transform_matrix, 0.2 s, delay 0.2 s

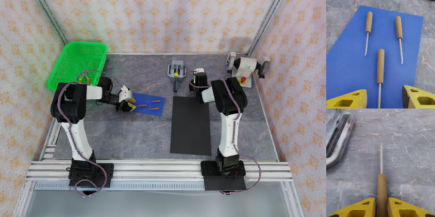R 511 -231 15, 83 2 -55, 3 -100 2, 9. L 349 127 36, 6 -84 -54, -100 -8 1, 30. Camera -187 -30 928, 49 0 -87, -2 -100 -1
right matrix: 0.554 0.030 0.832 0.511 0.030 -0.999 0.016 -0.231 0.832 0.016 -0.554 0.015; gripper: 0.009
left matrix: 0.052 -0.997 0.060 0.349 -0.533 -0.078 -0.842 0.127 0.845 0.012 -0.535 0.036; gripper: 0.030

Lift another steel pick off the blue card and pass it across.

right matrix: 0.554 0.003 0.833 0.509 0.008 -1.000 -0.002 -0.234 0.833 0.007 -0.554 0.014; gripper: 0.023
left matrix: 0.050 -0.997 0.060 0.349 -0.532 -0.077 -0.843 0.127 0.845 0.010 -0.534 0.036
